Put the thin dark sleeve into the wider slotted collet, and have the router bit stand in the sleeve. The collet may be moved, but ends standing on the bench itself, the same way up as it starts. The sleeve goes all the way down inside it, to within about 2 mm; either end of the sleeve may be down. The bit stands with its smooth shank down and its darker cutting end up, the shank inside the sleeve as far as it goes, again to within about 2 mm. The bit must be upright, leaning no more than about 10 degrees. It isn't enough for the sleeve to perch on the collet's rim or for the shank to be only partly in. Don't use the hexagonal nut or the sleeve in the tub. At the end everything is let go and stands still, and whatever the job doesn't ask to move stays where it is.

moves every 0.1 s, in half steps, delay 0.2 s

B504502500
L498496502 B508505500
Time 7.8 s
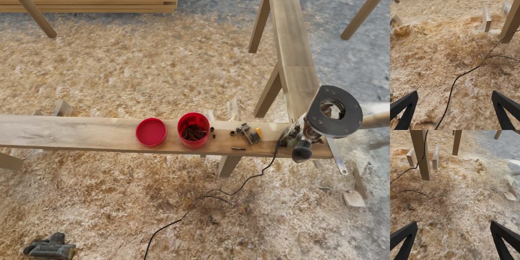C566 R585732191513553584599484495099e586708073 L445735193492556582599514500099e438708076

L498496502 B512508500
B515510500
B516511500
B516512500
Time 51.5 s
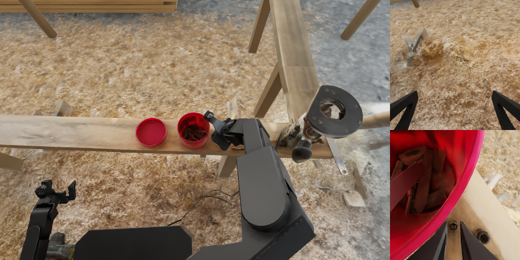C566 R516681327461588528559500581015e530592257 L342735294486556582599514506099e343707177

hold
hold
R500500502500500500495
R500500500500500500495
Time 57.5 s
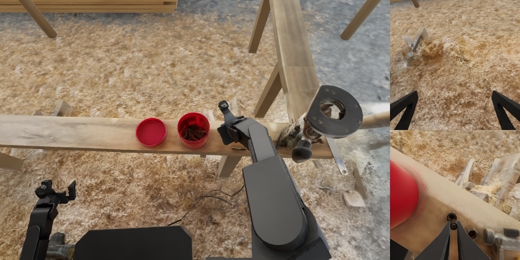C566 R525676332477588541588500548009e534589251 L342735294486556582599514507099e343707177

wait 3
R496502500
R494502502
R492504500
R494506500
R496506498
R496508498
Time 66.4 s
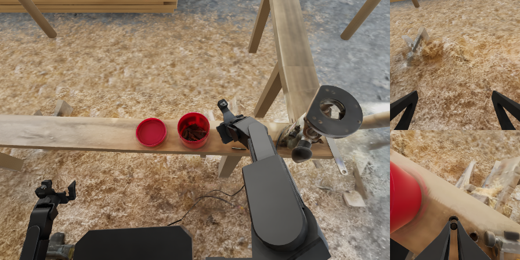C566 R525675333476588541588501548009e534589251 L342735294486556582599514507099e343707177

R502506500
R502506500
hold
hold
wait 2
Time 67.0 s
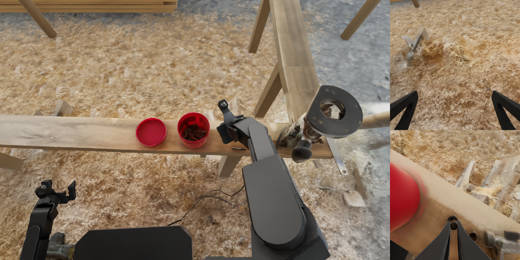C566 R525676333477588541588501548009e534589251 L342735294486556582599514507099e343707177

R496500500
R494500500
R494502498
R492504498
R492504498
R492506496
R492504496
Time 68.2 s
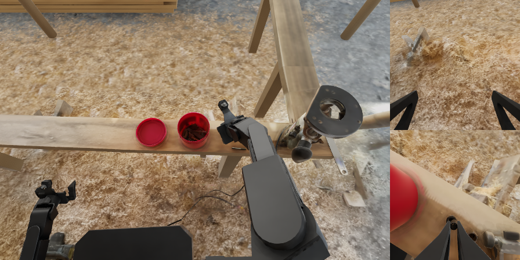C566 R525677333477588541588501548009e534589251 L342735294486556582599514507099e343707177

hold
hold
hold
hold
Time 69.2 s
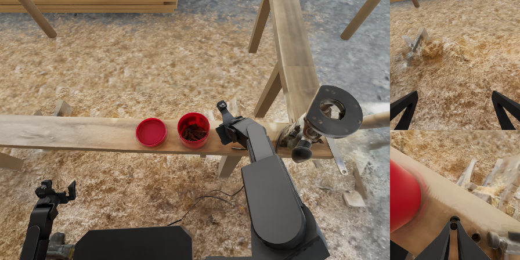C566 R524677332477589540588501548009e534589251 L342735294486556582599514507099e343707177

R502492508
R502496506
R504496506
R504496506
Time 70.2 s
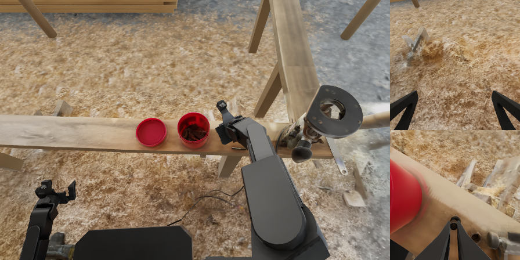C566 R524676333477588541588501548009e534589251 L342735294486556582599514507099e343707177

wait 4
R500502500
R498504500
R498506498
R498504498
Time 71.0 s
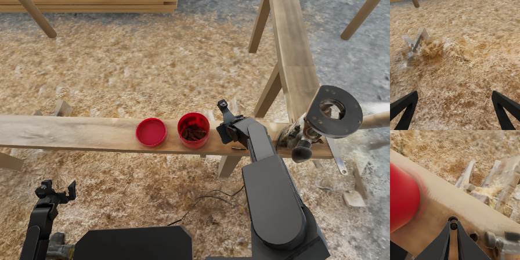C566 R525676333477588541588501548009e534589251 L342735294486556582599514507099e343707177

R498504498
R498504498
R498504498
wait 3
R498504500
R498506500
R498506500
R500504500
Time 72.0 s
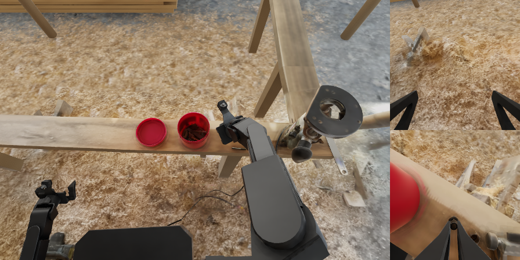C566 R525678333476588541588501548009e534590251 L342735294486556582599514507099e343707177

hold
R500502500
R500504500
R500506500
R502506500
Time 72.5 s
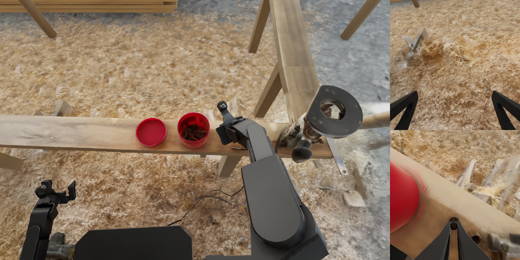C566 R524678333476588541588501548009e534590252 L342735294486556582599514507099e343707177

R502506498
R502506498
R502506498
R502506498
R502506498
R502504498
R502504498
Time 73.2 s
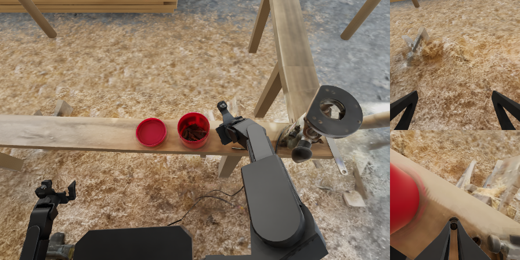C566 R524678333476588542588501548009e534590252 L342735294486556582599514507099e343707177

R502504498
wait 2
R500502500500498500514
R500502500500498500510
R500502498500500498507
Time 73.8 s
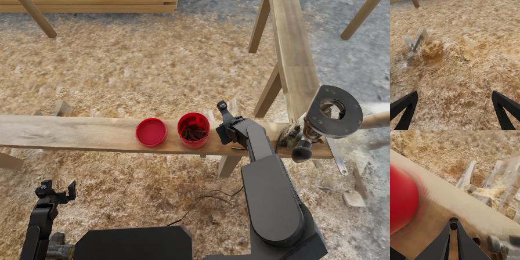C566 R524678333476588542587501548011e534591252 L342735294486556582599514507099e343707177

R498492504
R496488504
R496492502
R498492502
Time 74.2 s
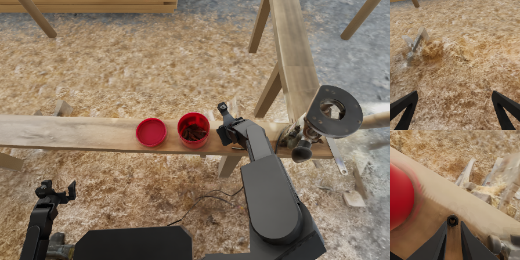C566 R525680333477588541588500548018e534591252 L342735294486556582599514507099e343707177

R498492502
R498494502
R500496502
hold
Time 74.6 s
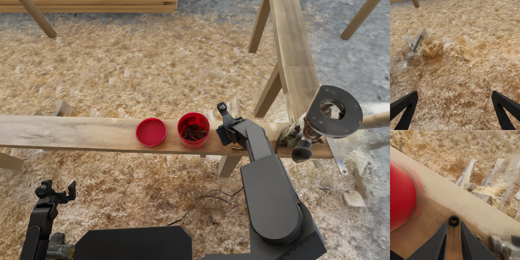C566 R525680333477588541588500548018e534591252 L342735294486556582599514507099e343707177

hold
R508480498498508500506
R514460497496516500506
R516456495496528500500
R521468487494534500500
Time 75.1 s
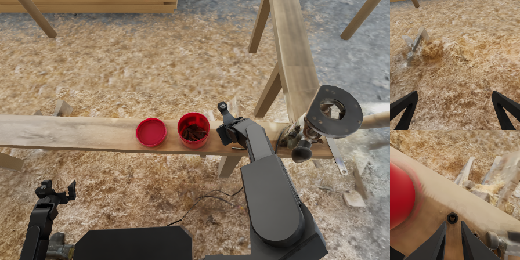C566 R526677333480589540589500546021e534590251 L342735294486556582599514507099e343707177

R517488475490534502500
R515494477490534502500
R511496479490534502500
R511498481490534502500
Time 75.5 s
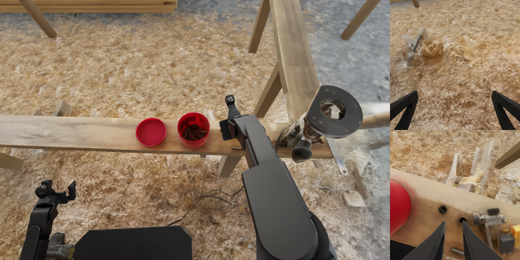C566 R531670331494592539598499519022e535585247 L342735294486556582599514507099e343707177

R509500482490534504500
R511500483490534504500e515512489
R509498486490532502500e516518491
R498496494494532506500
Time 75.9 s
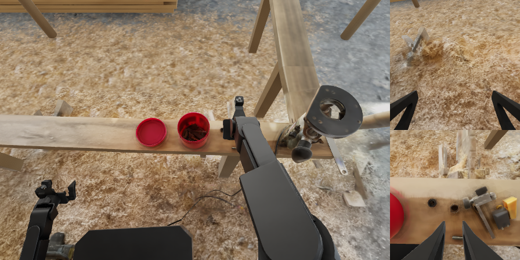C566 R536670326505595531600498491022e535583245 L342735294486556582599514507099e343707177

R507516480488534507500
R505514482488532505500e508522504
R505508488488532505500e512528505
R502508492492532510500
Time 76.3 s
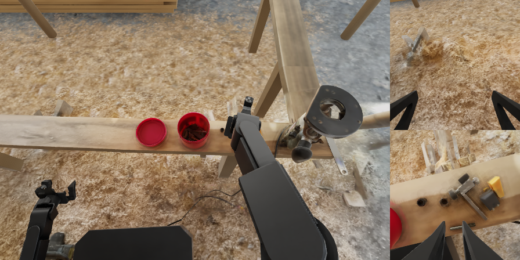C566 R538668324510597523594498466022e536584245 L342735294486556582599514506099e343707177

R515512487490536510500
R519512487490538510500
R516510491490538510500e508530508
R510508494490534510500e510536508
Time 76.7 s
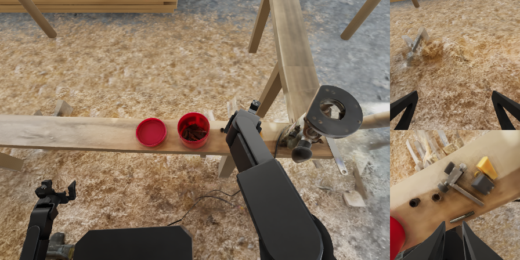C566 R539669320509599513583500445022e536587246 L342735294486556582599514506099e343707177

R510512496493534512500
R519512489491538512500
R517512489491538514500
R512514491491538514500e510536506
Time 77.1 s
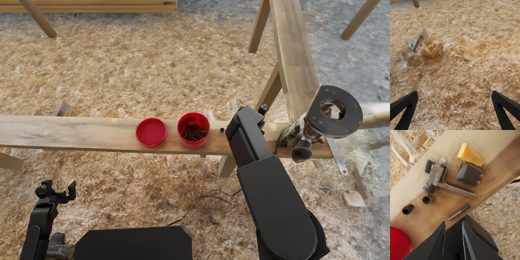C566 R541670318505600504567499426022e537592248 L342735294486556582599514506099e343707177

R510514492491536514500e512542507
R510518494495534516500
R517518489495538516500
R517520489495538516500
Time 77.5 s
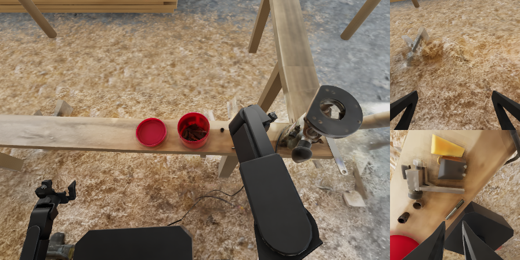C566 R542671316497600497548499412022e537596250 L342735294486556582599514506099e343707177

R514518493498524510500
R512518495498516510500
R508518494497514512500e512536497
R510524494498516510500e512542497
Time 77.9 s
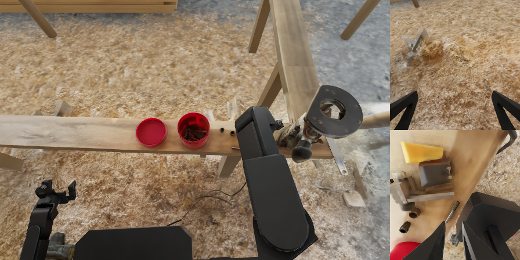C566 R542673315489599496534500406022e538600251 L342735294486556582599514506099e343707177

R506524492498514510500
R508518492498512508500
R508518496500512508500
R506518494498508508500
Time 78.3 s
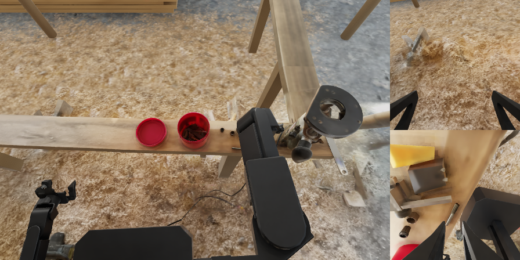C566 R543675315485599495528500404022e539604251 L342735294486556582599514506099e343707177

R506514494498506504500
R508510494e506514496
R506510494
R504510496
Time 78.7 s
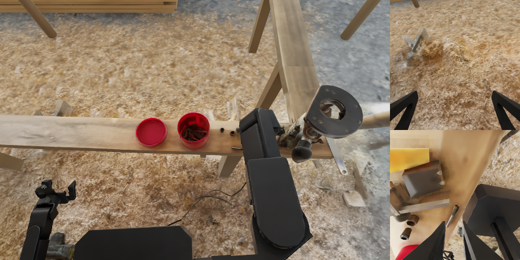C566 R543676315482598495525500403022e539605251 L342735294486556582599514506099e343707177

R504508494
R506508494
R504504496
R504500498
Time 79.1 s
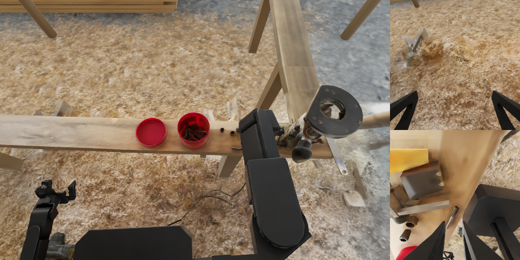C566 R543677315482598495525500403022e539606251 L342735294486556582599514506099e343707177

hold
hold
hold
hold
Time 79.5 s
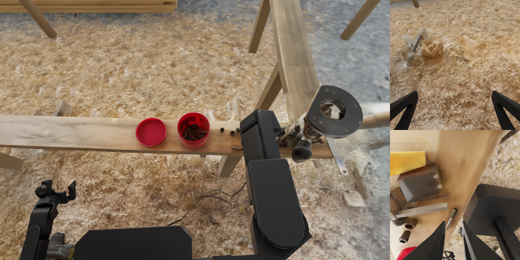C566 R543678315481598495524500403022e540607251 L342735294486556582599514506099e343707177

R498508498
R496514500
R494518500
R492516500
R492512502
R494512502
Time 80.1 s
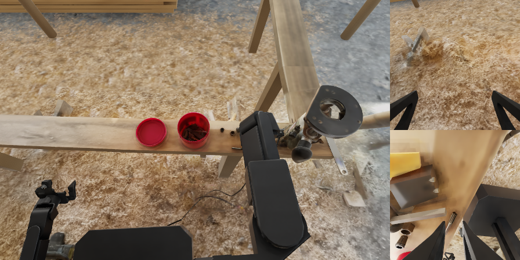C566 R543681314482598495523500403022e540608251 L342735294486556582599514506099e343707177

R496512502
R496512502
R496508502
R496506502
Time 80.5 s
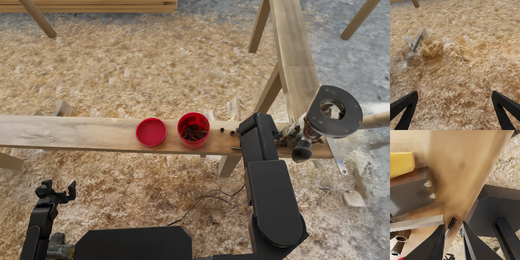C566 R543683314481598495523500403022e540609251 L342735294486556582599514506099e343707177

R496506502
R496506500498498500496
R496506500
R498506500
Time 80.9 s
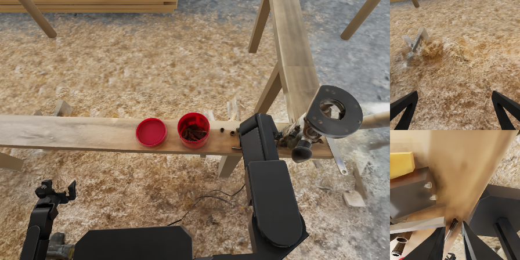C566 R543683315480598496522500403022e540609251 L342735294486556582599514506099e343707177

R498506500
R500506498
R500506498
R500506498498498498492
R500506498498498498492
R500506498500498498490
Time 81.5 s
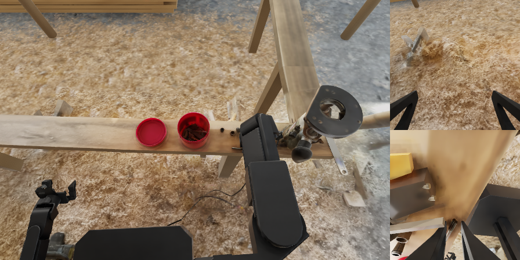C566 R543683314480598496522500402017e540609251 L342735294487556582599514506099e343707177

R500506500500498498492
R498506502500496498494
R498504502
R496504500
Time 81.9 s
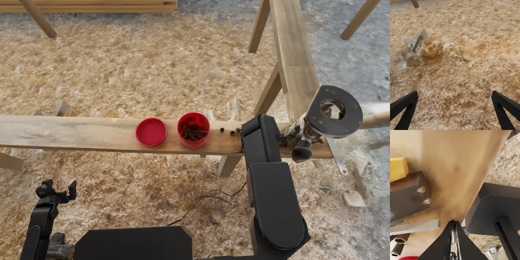C566 R544683314479598496521501402006e541609250 L343735294487556582599514506099e343707177

R496504500498496498495
R498504500
R498504500498496496514
R496504500498496496496
R496504500498496498494
R496504500498496498495
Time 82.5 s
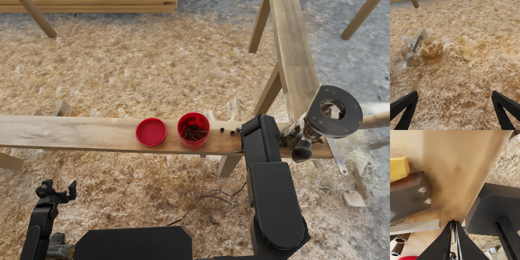C566 R544683314480598496521501402006e541609250 L342735294487556582599514506099e343707177

R496504500
R496504500
R496504500498498498514
R496504500498498498496
R496504500498498498494
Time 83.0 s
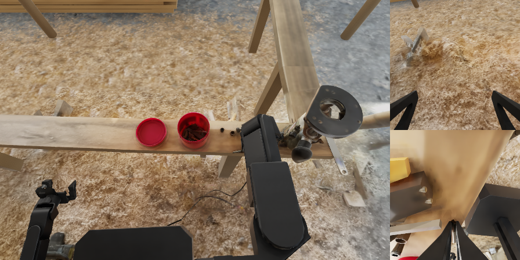C566 R544683314480598497522501402007e540609250 L342735294487556582599514506099e343707177

R496504500498498500495
R496504500498498500495
R496504500498498498495
R496504500
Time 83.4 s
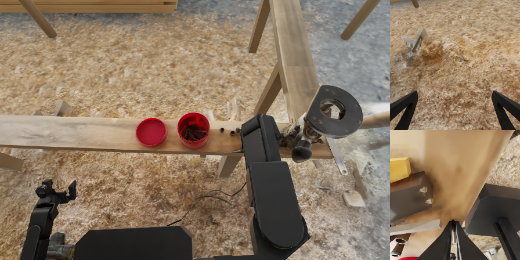C566 R544683314480598496522501402006e540609250 L342735294487556582599514506099e343707177

R494504500
R494480500500490496495
R496458502500484492495
R494446506505474484495
R491438516511468478514
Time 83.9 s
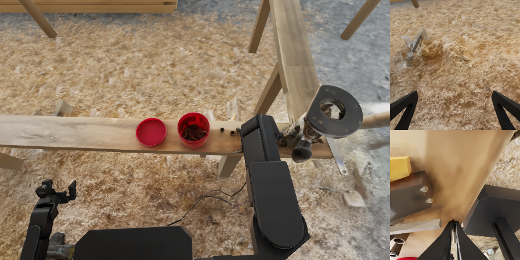C566 R544682312483598493527498404006e540607250 L342735294487556582599514506099e343707177

R483450515511466478496
R487462511513466481494
R492468510515468481500
R492468508515468481500
